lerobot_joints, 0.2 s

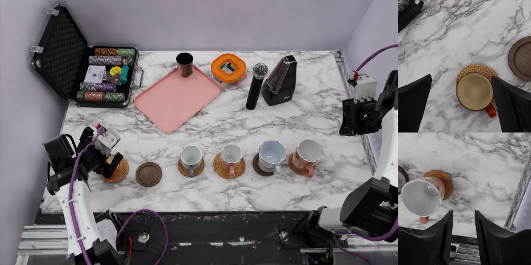R joints -27 78 78 -67 -18 -33, 267 -395 199, 48 10 -87, 18 -98 -1, 30. L joints 29 47 30 -30 44 57, 243 329 116, 76 -38 -53, -58 -76 -28, 83. Camera -165 47 947, 49 -1 -87, -1 -100 0
{"right_j1.pos": -26.6, "right_j2.pos": 77.8, "right_j3.pos": 78.3, "right_j4.pos": -66.5, "right_j5.pos": -17.8, "right_j6.pos": -32.6, "right_grip.pos": 35, "left_j1.pos": 28.8, "left_j2.pos": 47.3, "left_j3.pos": 30.2, "left_j4.pos": -30.4, "left_j5.pos": 44.3, "left_j6.pos": 56.7, "left_grip.pos": 99}

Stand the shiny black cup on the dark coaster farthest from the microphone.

{"right_j1.pos": -26.6, "right_j2.pos": 77.8, "right_j3.pos": 78.3, "right_j4.pos": -66.5, "right_j5.pos": -17.8, "right_j6.pos": -32.6, "right_grip.pos": 36, "left_j1.pos": 15.5, "left_j2.pos": 42.5, "left_j3.pos": 25.4, "left_j4.pos": -19.5, "left_j5.pos": 37.6, "left_j6.pos": 40.8, "left_grip.pos": 100}
